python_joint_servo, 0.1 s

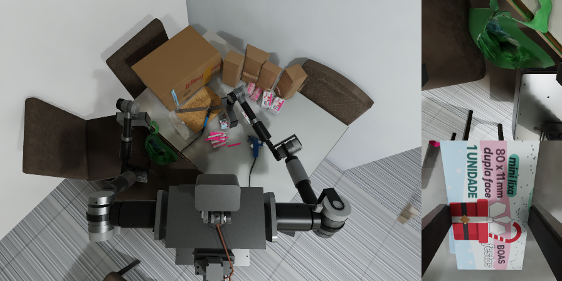R joints 150 -97 -128 -53 30 106 -75, 536 -78 43, -1 -1 -100, 94 34 -1, 48. L joints -110 -88 102 -112 -10 132 -17, 458 415 113, -1 -2 -100, 2 -100 2, 82. Camera 9 15 1354, 29 0 -96, 2 -100 0
right.servo_j([2.612, -1.693, -2.229, -0.918, 0.518, 1.851, -1.311])
right.gripper.move(0.048)
left.servo_j([-1.926, -1.533, 1.773, -1.959, -0.169, 2.306, -0.304])
left.gripper.move(0.082)

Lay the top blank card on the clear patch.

right.servo_j([2.614, -1.692, -2.222, -0.924, 0.519, 1.856, -1.308])
right.gripper.move(0.045)
